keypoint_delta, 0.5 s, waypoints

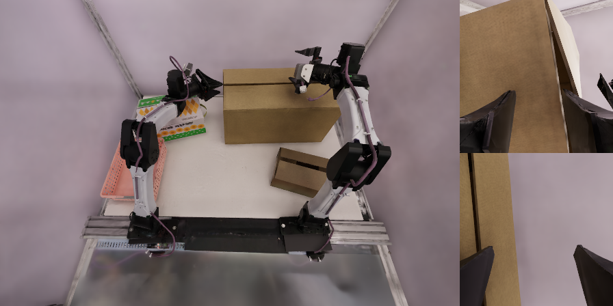R 237 456 639, -79 20 58, 7 -91 41, 86. L -62 595 691, 75 13 65, 29 -95 -15, 50. Camera 838, 0 87 50, 100 1 0

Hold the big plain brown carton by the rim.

R500500500500504499501496502 L501501501500495501498503503
